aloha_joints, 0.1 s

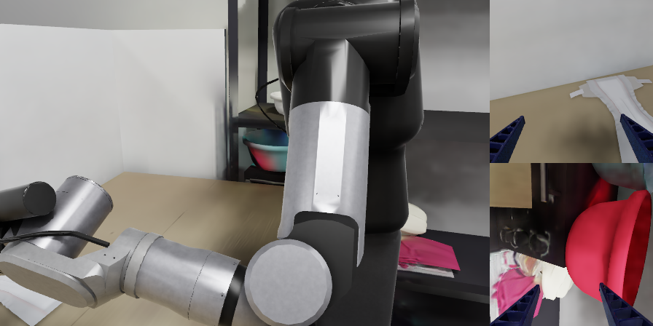R joints 0 -95 92 -130 12 89 8, -44 -608 126, 11 -79 -60, 3 -60 80, 64. L joints -8 32 12 -101 59 34 118, 539 324 230, 93 -25 -26, -26 -97 -2, 103. Camera -19 725 520, 24 -93 -29, -97 -25 0
[-0.133, 0.559, 0.210, -1.767, 1.026, 0.594, 2.061, 1.00, 0.008, -1.665, 1.602, -2.260, 0.203, 1.549, 0.147, 0.62]

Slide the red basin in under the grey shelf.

[-0.133, 0.559, 0.210, -1.767, 1.026, 0.594, 2.061, 1.00, 0.019, -1.704, 1.612, -2.378, 0.224, 1.608, 0.145, 0.75]
